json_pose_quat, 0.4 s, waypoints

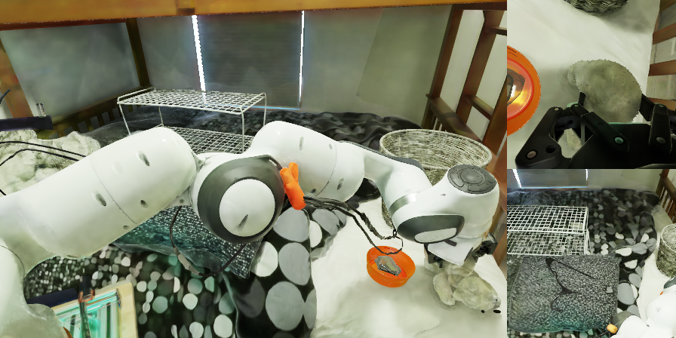R 880 -74 46, 44 10 -89, 80 -49 33, 73. Camera 230 -347 621, 33 81 -49, 92 -40 -4
{"arm": {"position": [0.880, -0.074, 0.046], "rotation": [0.069, 0.836, 0.498, 0.219], "gripper": 0.073}}

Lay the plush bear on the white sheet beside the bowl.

{"arm": {"position": [0.883, -0.077, 0.031], "rotation": [0.063, 0.840, 0.489, 0.226], "gripper": 0.034}}
